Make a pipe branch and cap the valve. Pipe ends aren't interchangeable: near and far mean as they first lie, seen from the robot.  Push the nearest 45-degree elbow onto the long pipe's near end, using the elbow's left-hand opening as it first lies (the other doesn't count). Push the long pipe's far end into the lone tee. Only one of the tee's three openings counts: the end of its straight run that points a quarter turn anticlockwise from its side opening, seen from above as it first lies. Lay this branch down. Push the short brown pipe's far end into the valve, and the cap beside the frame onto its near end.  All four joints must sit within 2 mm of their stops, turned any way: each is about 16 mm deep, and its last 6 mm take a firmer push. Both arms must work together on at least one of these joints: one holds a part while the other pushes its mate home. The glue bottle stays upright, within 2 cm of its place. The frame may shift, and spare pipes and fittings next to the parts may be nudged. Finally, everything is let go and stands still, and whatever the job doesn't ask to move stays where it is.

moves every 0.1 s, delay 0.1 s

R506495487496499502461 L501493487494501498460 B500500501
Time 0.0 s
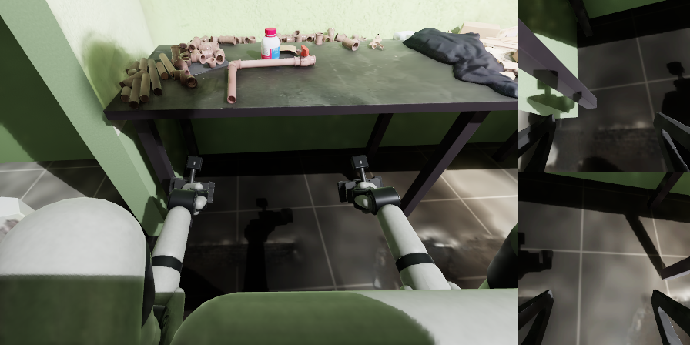C545 R581657388511565575598481502089e573606268 L442655388485564576597522500089e452605269

R509486477494498504461 L503484475489503496460
R513485476495498503475 L501482476491504497467
R512490474494498504500 L498486474490504497488
R510490470492497505500 L502489467486504496500
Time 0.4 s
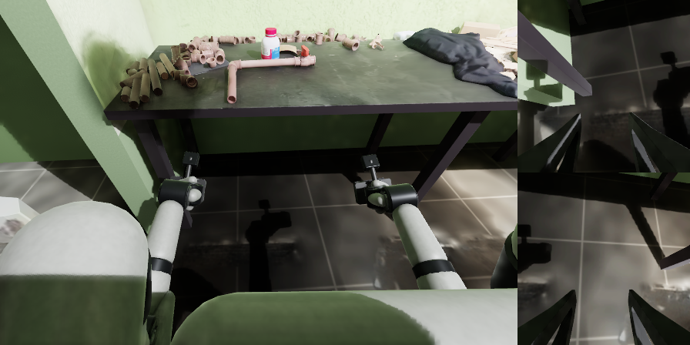C545 R585653378506573568599486505049e578606263 L443649378492575566599516494041e448605266

R511490474494498504500 L501486473489504497500
R510487476494497504500 L502484476490504497500
R509488471492497505500 L502483471488504496500
R511489475494498503500 L502483476490504497500
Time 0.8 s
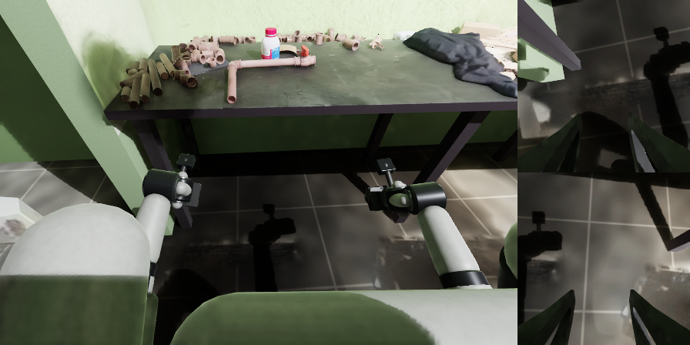C545 R590649368501579561599492508049e584605257 L444644368498584553599510489042e443603263

R511484474494498503500 L501479476489503497500
R511480468492497505500 L503473472487504496500
R517466473495499503500 L501457483490502498500
R516459479497500502500 L495451490494504500500e467450510
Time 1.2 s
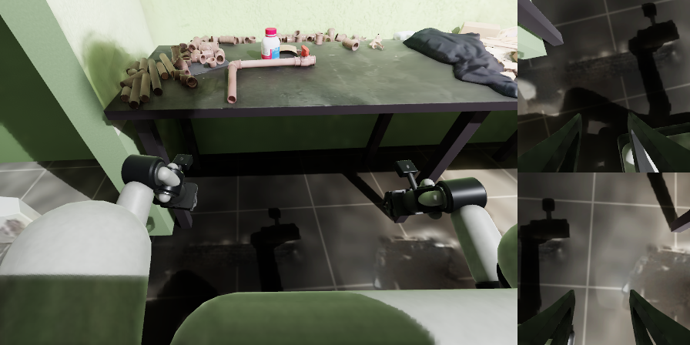C545 R597642356496585553599498510049e590601252 L446636357507592539599500484042e437599264

R505471489 L494463494495501501500e485458506
R499484498 L492479499497497504500
R502474494499500501500 L499473500498500500500
R505475493 L505477497497501499500
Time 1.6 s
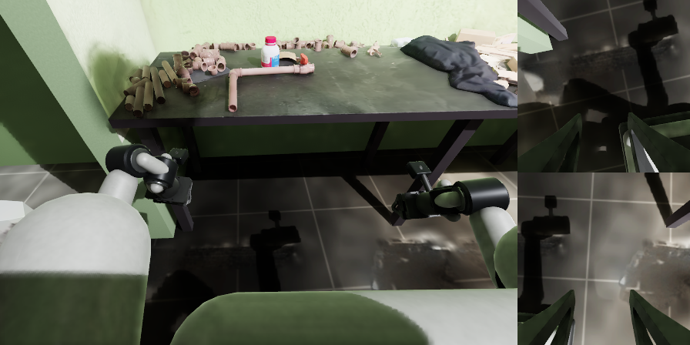C545 R602638352495586550599500510049e595597249 L446630355506594534599499484042e434590266

R503480500 L500482499497498503500
R503469497501500500500 L500471501499500501500
R505473495e505465494 L505474500498501499500
R502480500e504466495 L501482499497498502500
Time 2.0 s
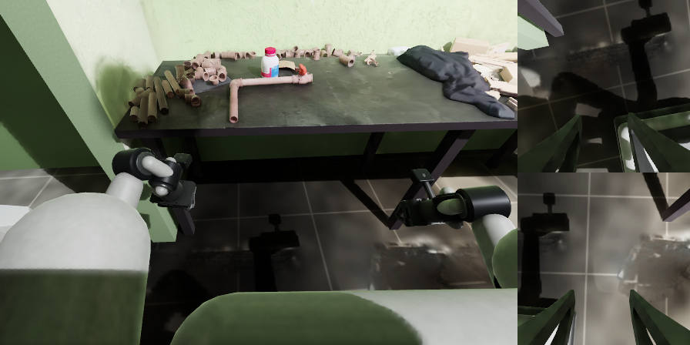C545 R605641348496587550600500508049e595598245 L446633351507595531599498485042e434592263

R504470496500501500500 L499471501498500501500
R505472495 L505473500498500499500
R503479500 L500482499497498502500
R504470497501500500500 L499472500498500501500
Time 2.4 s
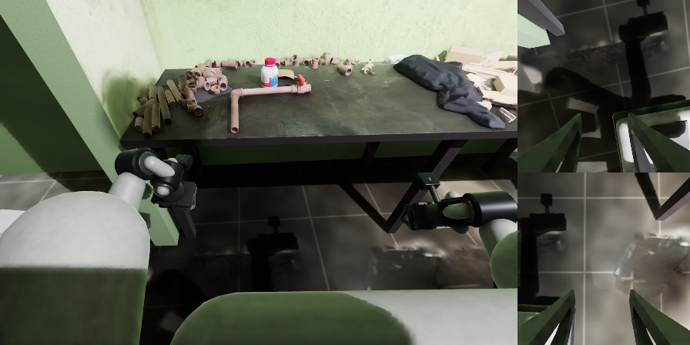C545 R607645348497587549600500506049e595597245 L446636354505595530599499486042e434592267

R507472495 L505474499498501500500
R503480500 L501481500498498503500
R502471497500500501500 L500470501499500501500
R505473495 L505473500498500499500
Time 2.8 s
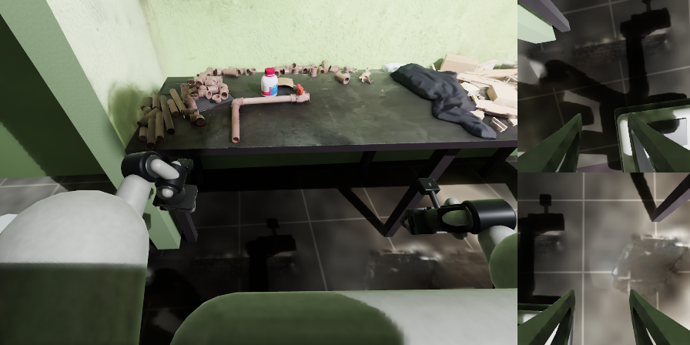C545 R610649343498588548600500505049e595597241 L447639352505596527599498487042e437592266

R502479501 L500482499497498502500
R502470498501500501500 L500471501498501501500
R506472496 L505473500498501500500
R502479501 L499479501498498503500
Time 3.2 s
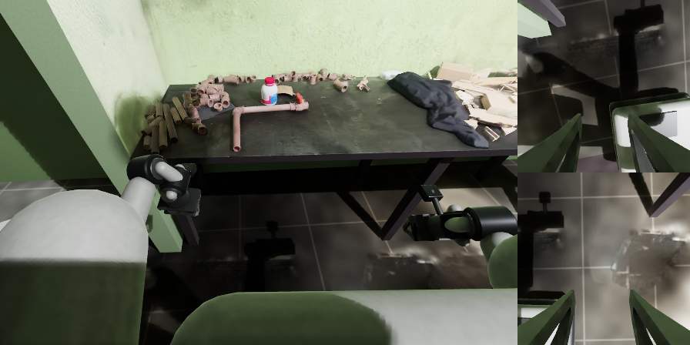C545 R613651342499588548600499502049e595597240 L448642352505597524599498487042e438593267

R502471497500500501500 L500470501499500500500
R505472496 L504474500498500499500
R502479501 L500482499497498503500
R502471497501500501500 L500471501498501501500
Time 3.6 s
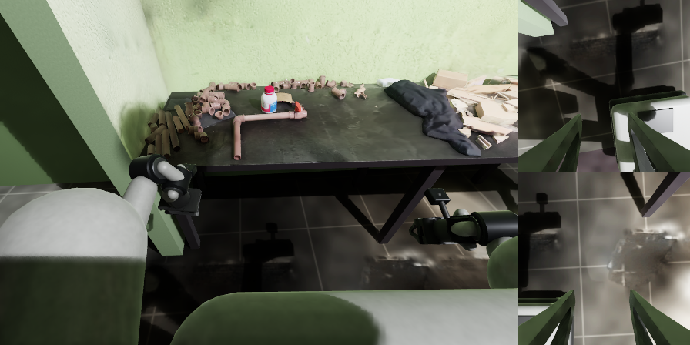C545 R612653338500588548600499500049e591596237 L444644351503598522599499489042e435592267

R505472496 L506473500498501499500
R502479502 L499480501498498503500
R502471498500500501500 L499471502499500501500
R505472497 L504473500498498500500
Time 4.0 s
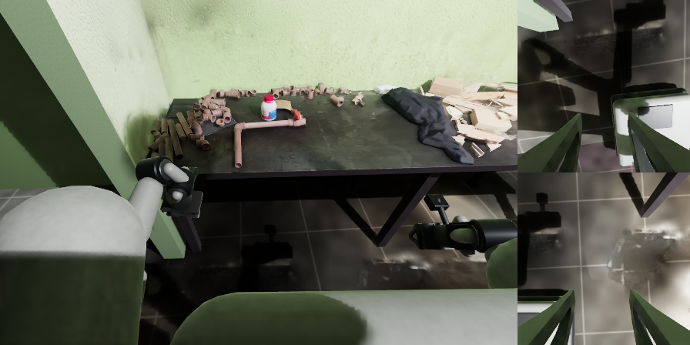C545 R618658336500588547600500499049e595597237 L449647352502598519600499490042e441593270

R510458496501502500500 L499464503500501499500
R503471498 L502472502499500500500
R501482500 L500479501498498503500
R503478494500500500500 L502475508501497502500
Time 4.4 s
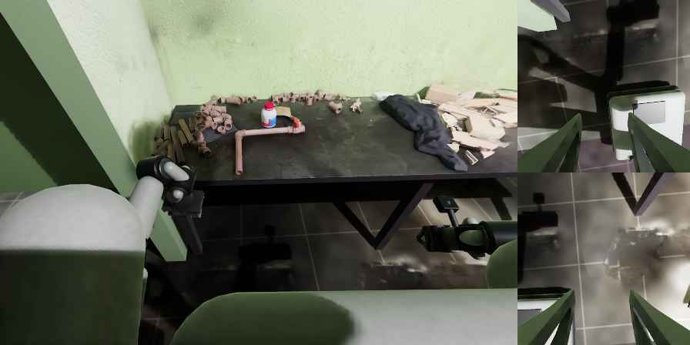C546 R621658334502588547600500497049e595597235 L447649351502598518600499492042e441594269

R513462486499502500500 L507463516505497500500
R518456483499503500500 L505460529512497500500
R515462481499502501500 L504462538517497500500
R512471478498502501500 L502466541519498500500
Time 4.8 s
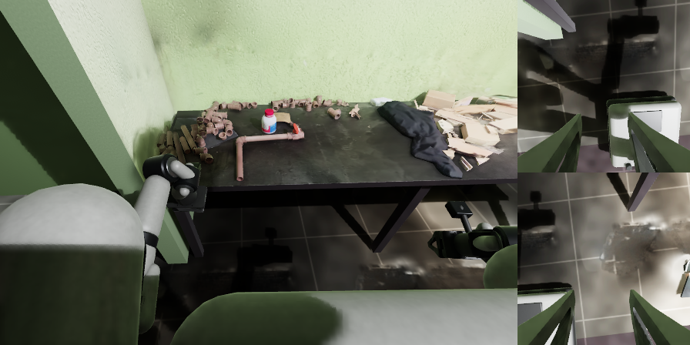C546 R628654327504589545600499493049e596598231 L449646360501595530600500497042e445597271

R513476474497503501500 L502469541519498500500e511501504
R505485486 L502480525511499500500e512502502
R499493498 L506491509504500498500
R492500502 L505498501
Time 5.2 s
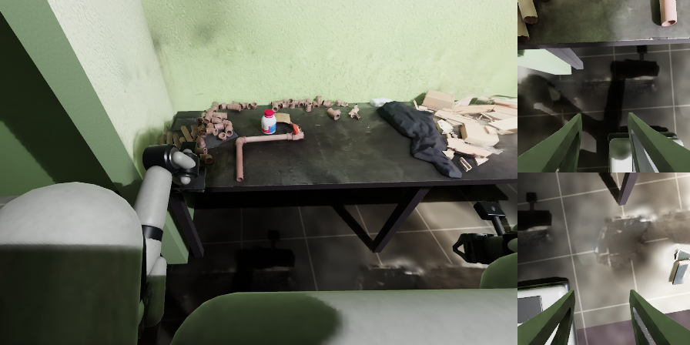C546 R634649320507590543599498488049e597596227 L448639371499589546600501500042e447598272

R493499502 L502498500
R494498502 L502499500
R494498502 L502499500
R496499501
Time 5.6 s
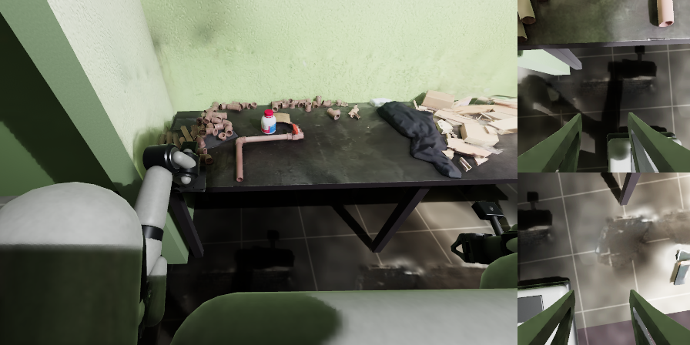C546 R633649321506590543599499489049e597596227 L449639371499589546600501500042e447598272

R497499500
hold
hold
hold
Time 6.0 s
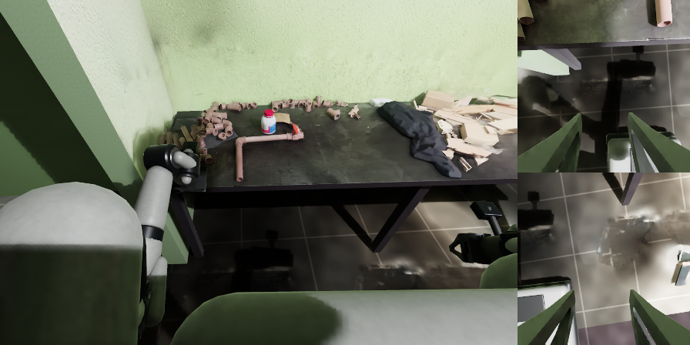C546 R632649321505590543599499490049e597596227 L449639371500589546600500499042e448598272

hold
B505499502
B509497504
B514496506
B517495506
B518494507
B518494507
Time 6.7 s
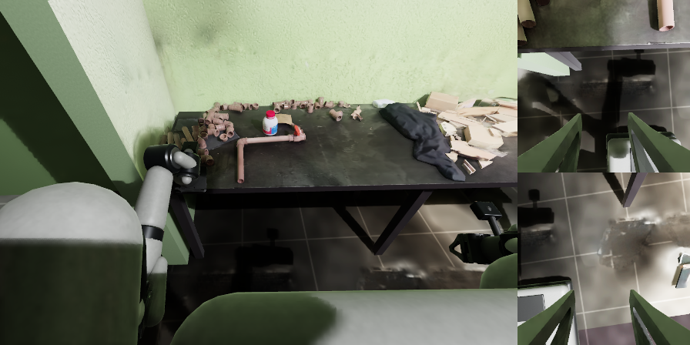C546 R632649321505590543599499490049e597596227 L449639371500589546600500500042e448598273

B518493507
B518493507
B518493506
B519494506
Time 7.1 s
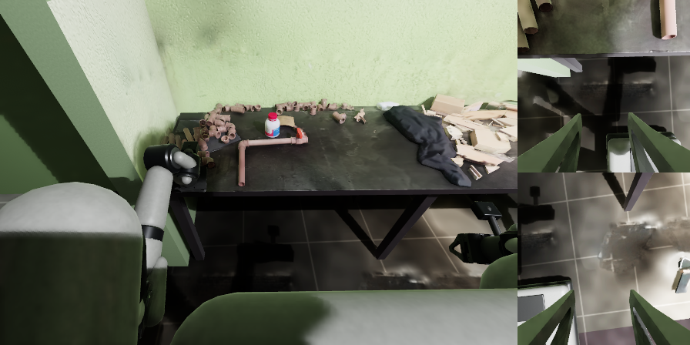C545 R632650325504590543600499491049e598597230 L449640372499589546600500501042e448599274

B519494506
B518494507
B518494507
B518494507
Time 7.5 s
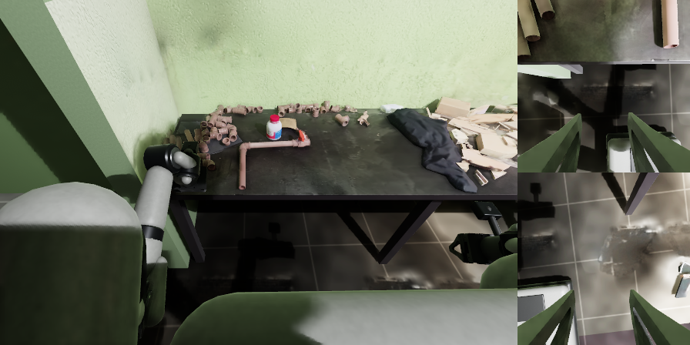C545 R632649324505590543599499490049e597596230 L450639374500589546600500499042e447598275

B518494506
B518494506
B518493506
B518493507
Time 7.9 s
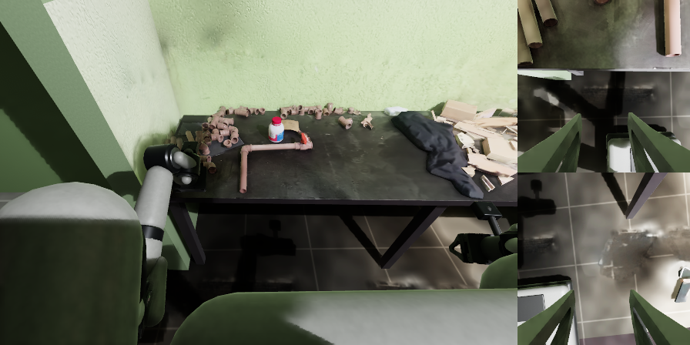C546 R630650322505590543599499490049e595597228 L447640372500589546600500500042e446599273

B518493507
B518494507
B518494506
B518494506
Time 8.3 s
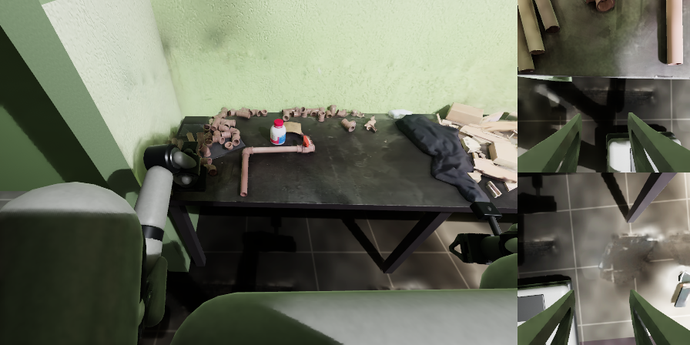C545 R632653326505590543600499490049e598599232 L449642375500589546600500500042e448601276

B518494506
B518494507
B518494507
B518493507
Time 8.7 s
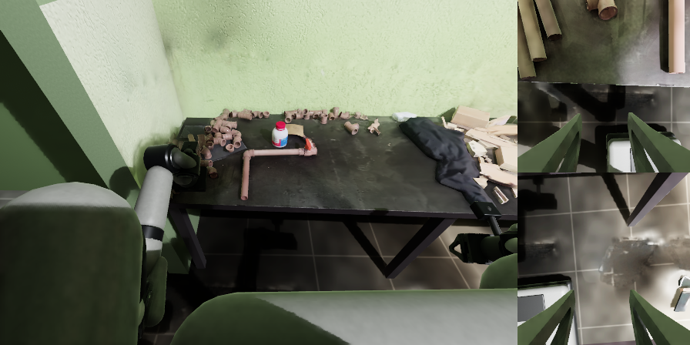C545 R634647326505590543600499491049e600594232 L451637375500589546600500500042e450596276

B518493507
B518493506
B518494506
B518494506
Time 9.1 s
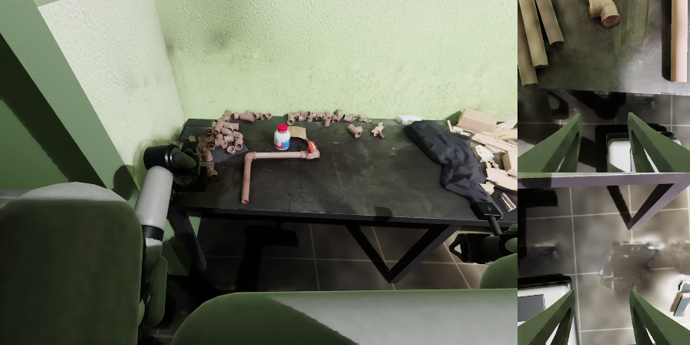C545 R631643324505590543599499490049e596589230 L448632373500589546600500500042e447591275

B518494506
B518494507
B519494507
B519494507
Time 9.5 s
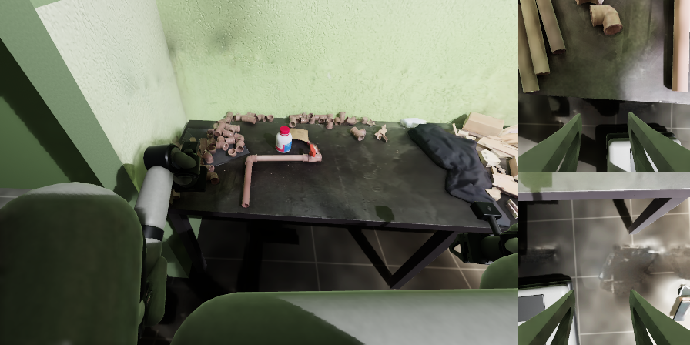C546 R632651323505590543600499490049e598598229 L449641373500589546600500500042e448600274

B518493507
B518493506
B518493506
B518494506
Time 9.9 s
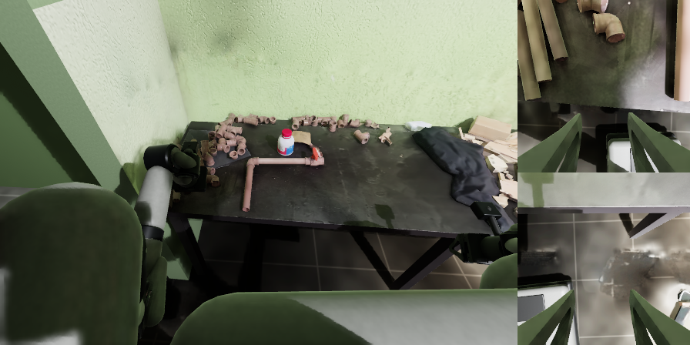C545 R635649324505590543600499490049e600595230 L452638373500589546600500500042e451597275

B518494507
B518494507
B518494507
B518493506
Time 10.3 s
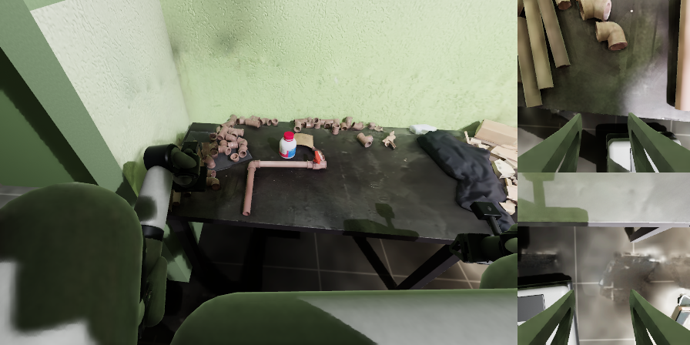C545 R631650324505590543600499490049e597596230 L449639373500589546600500500042e447598275

B518493506
B518493506
B518494506
B518494507
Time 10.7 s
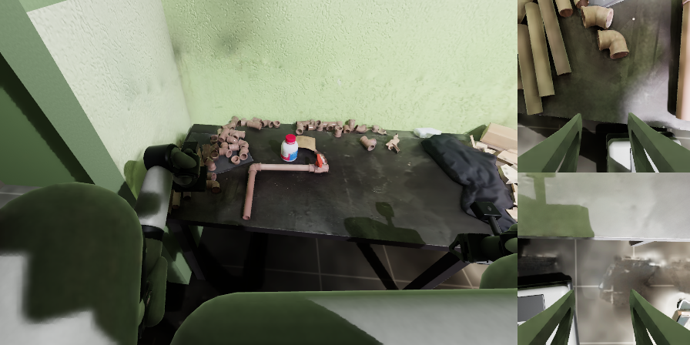C545 R632651323505590543599499489049e597598229 L449641374500589546600500499042e447599275

B518494507
B518494507
B518494506
B518494506
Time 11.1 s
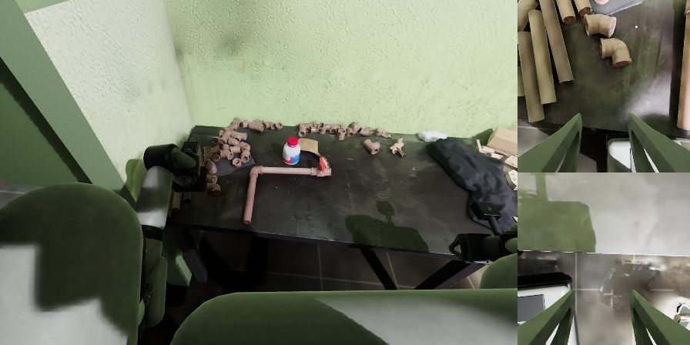C546 R633650325505590543600499490049e599596231 L450639374500589546600500500042e449598276

B518493507
B518493507
B518493507
B518494506
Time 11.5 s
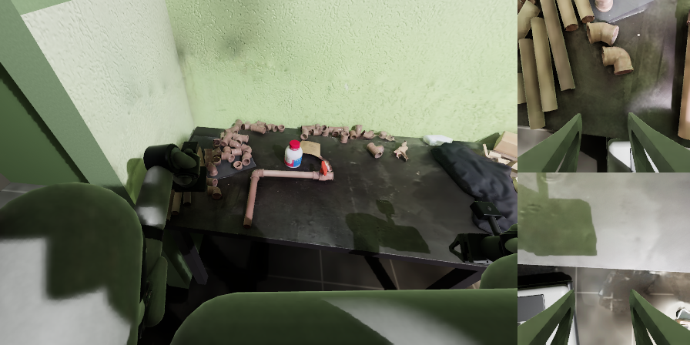C545 R629649324505590543599499490049e594596230 L446639373500589546600500500042e445598275

B518494506
B518494506
B518494507
B518493507
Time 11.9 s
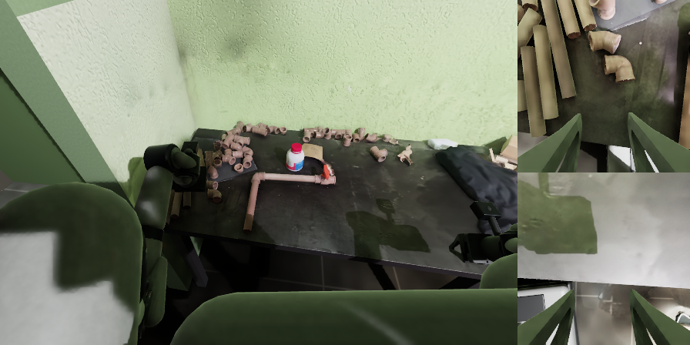C545 R632647333504590543600499491049e599593238 L449636380499589546600500501042e448595282

B518493507
B518493507
B518494506
B518494506
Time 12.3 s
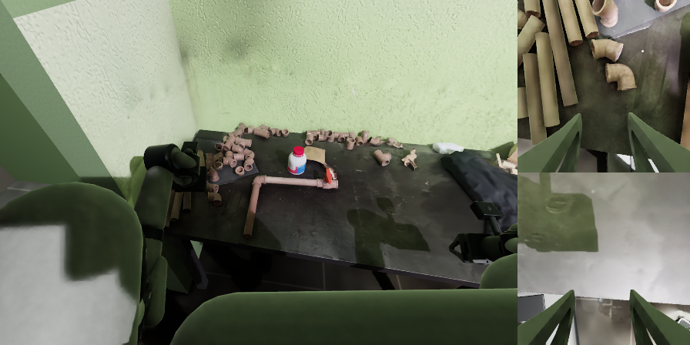C545 R633647325505590543600499490049e598593231 L450636374500589546600500500042e448595275

B518494506
B518494507
B518493507
B518493507
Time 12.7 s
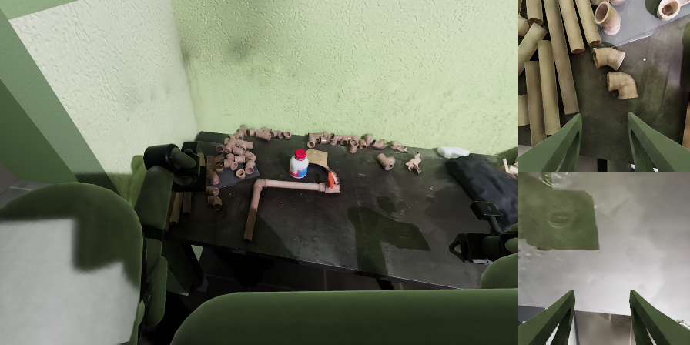C544 R634649323505590543600499491049e600596229 L451639371500589546600500500042e450598273

B518493506
B518494506
B518494506
B518494507
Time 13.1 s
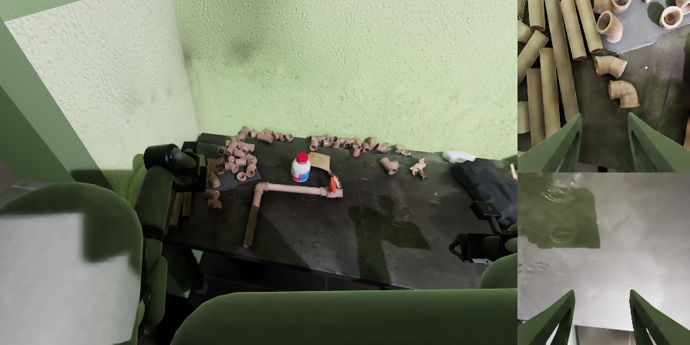C545 R631648325505590543600499490049e597595230 L448638374500589546600500500042e447597275

B518494507
B518493507
B518493506
B518493506
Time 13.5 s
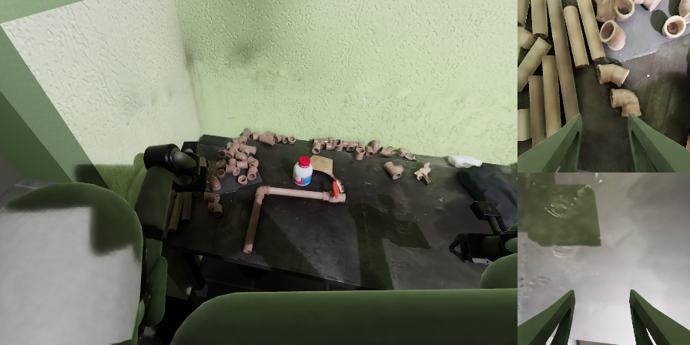C546 R636648322505590543599499489049e601595228 L454638372500589546600500499042e452597274

B518494506
B518494507
B518494507
B518494507
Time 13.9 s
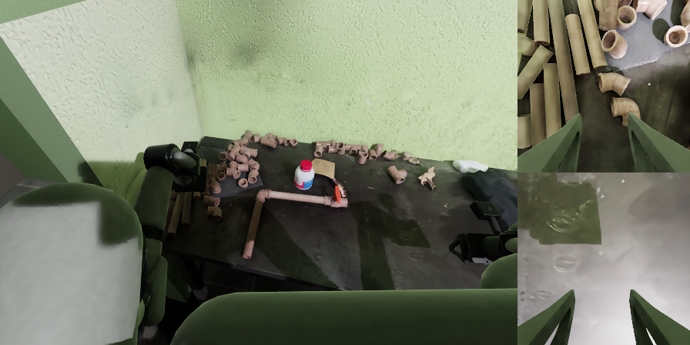C545 R632650324504590543600499491049e598596229 L449639372499589546600500501042e448598273

B518494507
B518493506
B518493506
B518493506
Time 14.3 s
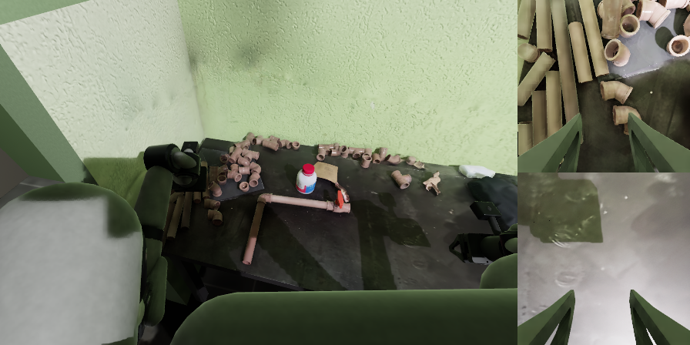C545 R633648325504590543600499491049e599594231 L450637373499589546600500501042e449596274

B518494506
B517494507
B517494507
B517494507
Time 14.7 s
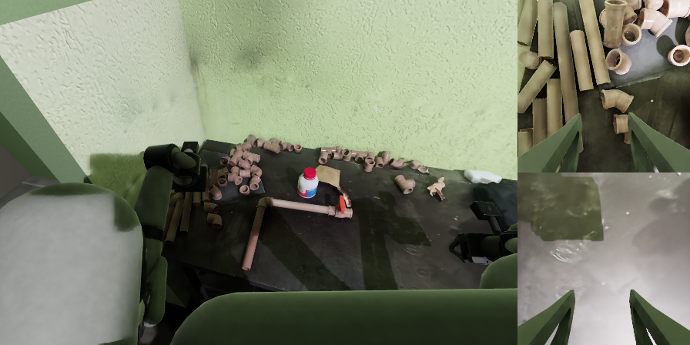C545 R632648324505590543600499490049e598595230 L449638373500589546600500500042e448597274

B518494506
B518494506
B518494507
B518494507
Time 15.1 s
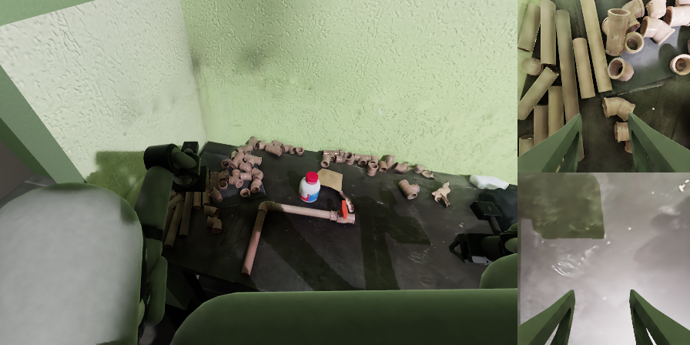C545 R632651327505590543600499491049e598597232 L449640375499589546600500500042e448599276

B518494507
B518494506
B518494506
B518494506
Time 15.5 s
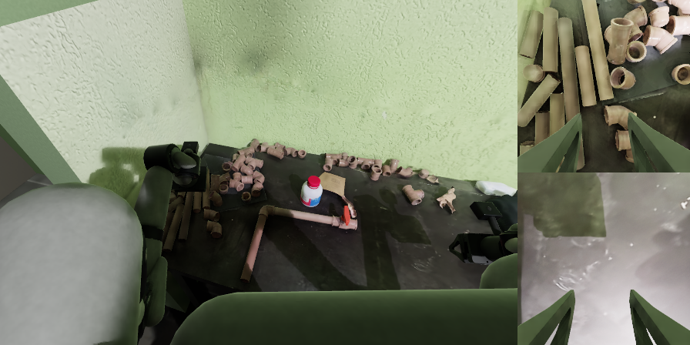C546 R632649324505590543600499490049e598596230 L449639373500589546600500500042e448597274

B518494506
B518494507
B518494507
B518495507
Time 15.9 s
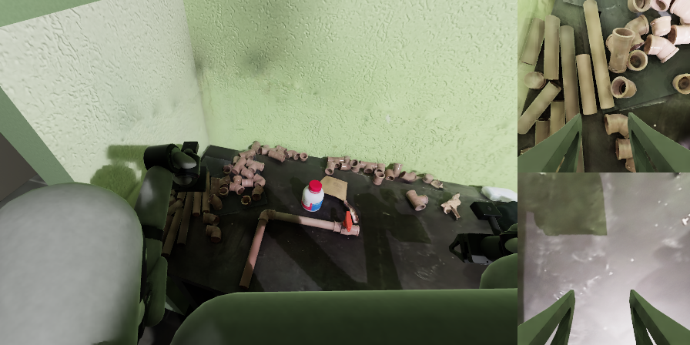C545 R631652325505590543600499490049e596598231 L448641374500589546600500500042e446600275

B518495507
B518495506
B518495506
B519495506
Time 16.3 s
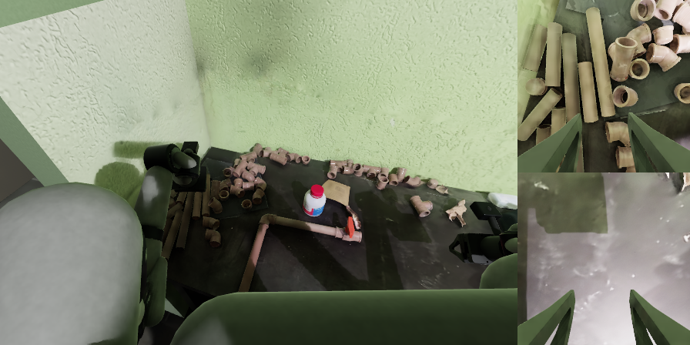C545 R632649325505590543600499491049e598596231 L449639374499589546600500500042e448598275

B519496507
B519496507
B519496507
B518496506
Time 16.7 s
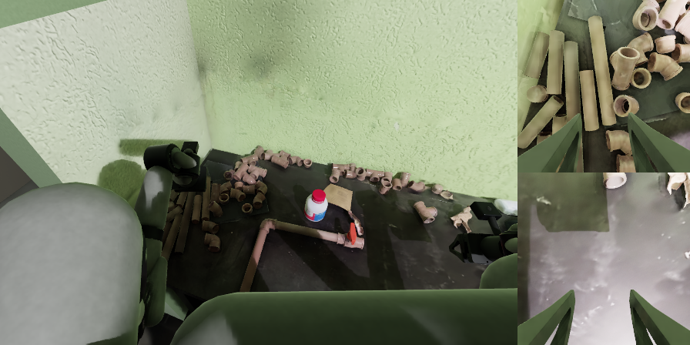C545 R635652322504590543600499491049e602599227 L452642369499589546600500501042e452600270

B518495506
B518495506
B519495506
B519496507
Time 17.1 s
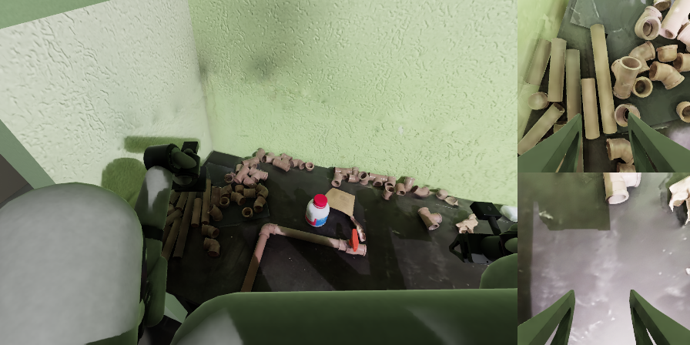C545 R632651329505590543599499490049e597598234 L449641378500589546600500500042e447600280

B519496507
B519496507
B518496506
B518496506
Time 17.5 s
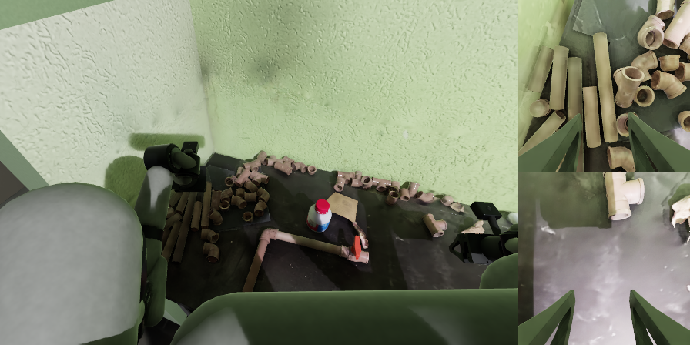C545 R630647322505590543600499490049e595594228 L447637371500589546600500500042e445596272

B518496506
B518496507
B519495507
B519495507
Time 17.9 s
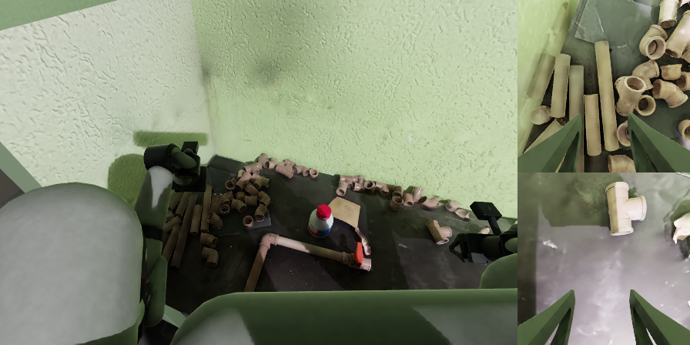C545 R632651325505590543599499490049e597598231 L449641375500589546600500499042e447600276

B519495507
B519496506
B519496506
B518496506
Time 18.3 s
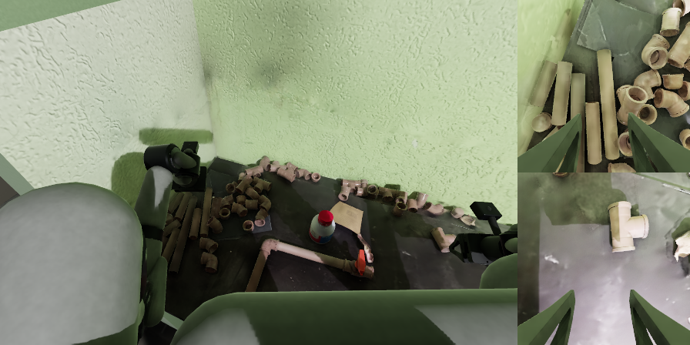C545 R632648323505590543599499489049e597595229 L450638373500589546600500499042e447597275

B518496507
B518495507
B519495507
B519495506
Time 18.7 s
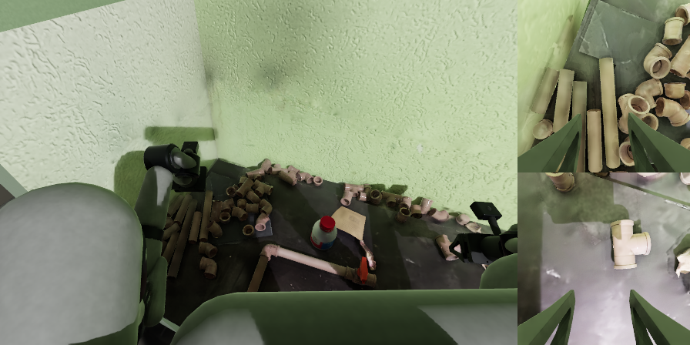C545 R631650323505590543599499489049e595596229 L448639373500589546600500499042e446598275

B519496506
B519496506
B518496507
B518496507
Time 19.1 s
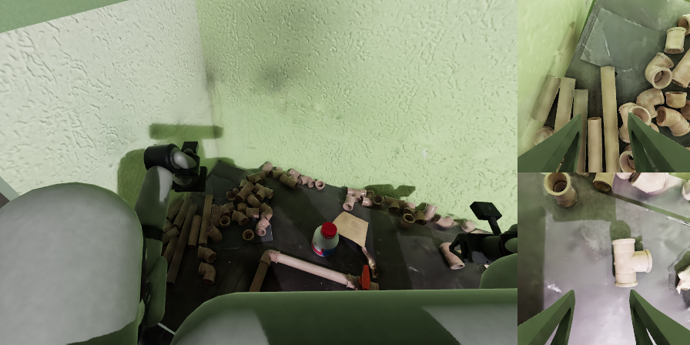C545 R636651328505590543600499490049e602598234 L454641377500589546600500500042e452600279

B518496507
B519496506
B519495506
B519495506
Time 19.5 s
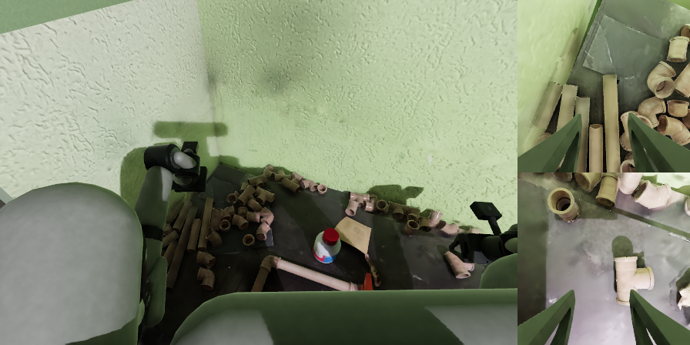C546 R634647323505590543599499490049e599593229 L451636373500589546600500499042e449595275

B519495507
B514497505
B509499503
hold
